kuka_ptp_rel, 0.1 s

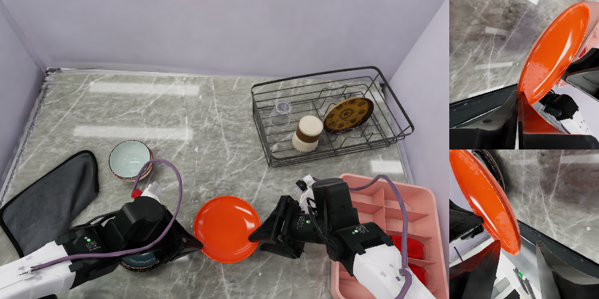R joints 16 64 33 -27 -38 47, 184 -123 120, 24 71 -66, -22 -63 -75, 44. L joints -50 70 36 -12 6 -84, 170 18 123, 37 -61 -70, 36 -60 71, 4. Camera 4 -38 827, 49 0 -87, 3 -100 2

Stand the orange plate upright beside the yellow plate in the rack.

R: PTP_REL {A1 -0.02, A2 0.21, A3 0.05, A4 0.13, A5 0.14, A6 0.02}
R: GRIP(39.5)
L: GRIP(0.0)
